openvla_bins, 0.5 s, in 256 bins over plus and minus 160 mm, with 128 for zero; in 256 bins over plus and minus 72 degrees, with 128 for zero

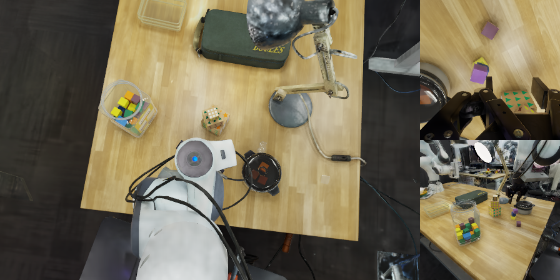R -25 56 962, 1 7 100, -82 -58 4, 52. Camera 1109, 0 -20 -98

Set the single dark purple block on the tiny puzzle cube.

121 161 176 120 132 165 150
